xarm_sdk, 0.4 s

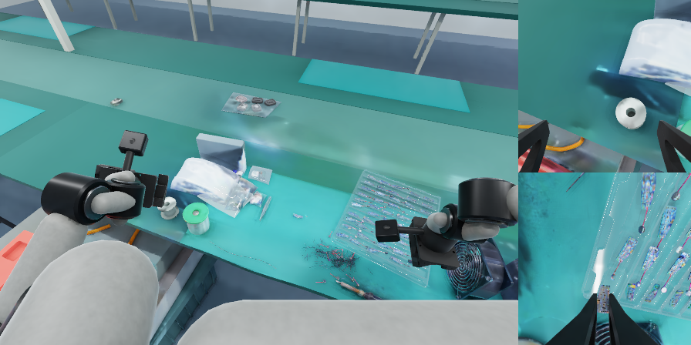R 320 -289 59, -2 -6 -100, 96 -27 -1, 9. L 454 330 166, 73 14 -66, -2 -97 -23, 89. Base. Camera 64 63 599, 70 0 -71, 0 -100 0
right.set_servo_cartesian([320.0, -288.7, 58.6, -179.7, 3.4, 74.5])
right.set_gripper_position(89)
left.set_servo_cartesian([454.1, 330.5, 166.1, -161.0, -45.4, -14.7])
left.set_gripper_position(841)
base.move(0.0, 0.0, 0.0)

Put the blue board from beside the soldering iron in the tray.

right.set_servo_cartesian([322.8, -305.8, 52.3, -179.7, 4.1, 63.2])
right.set_gripper_position(57)
left.set_servo_cartesian([454.2, 330.8, 166.1, -161.0, -45.4, -14.6])
